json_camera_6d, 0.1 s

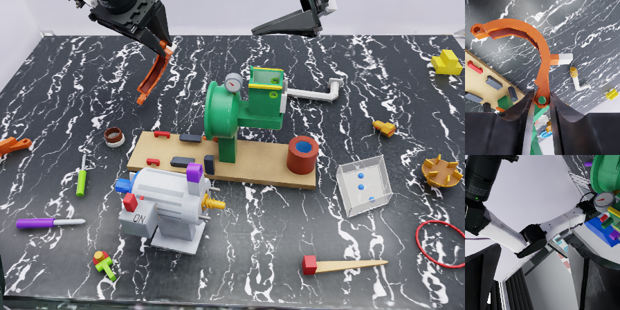R 27 -207 461, -89 28 35, 34 93 11, 83. L -131 -198 621, 19 36 91, 50 -84 23, 18. Camera 483, -2 -67 -74
{"right": {"position": [0.027, -0.207, 0.461], "rotation": [0.290, -0.218, 0.932, 0.339, 0.934, 0.113], "gripper": 0.083}, "left": {"position": [-0.131, -0.198, 0.621], "rotation": [-0.847, -0.410, 0.339, 0.497, -0.837, 0.229], "gripper": 0.018}}

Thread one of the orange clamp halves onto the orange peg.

{"right": {"position": [0.027, -0.207, 0.461], "rotation": [0.290, -0.221, 0.931, 0.339, 0.934, 0.116], "gripper": 0.083}, "left": {"position": [-0.119, -0.176, 0.583], "rotation": [-0.870, -0.141, 0.472, 0.335, -0.872, 0.357], "gripper": 0.000}}
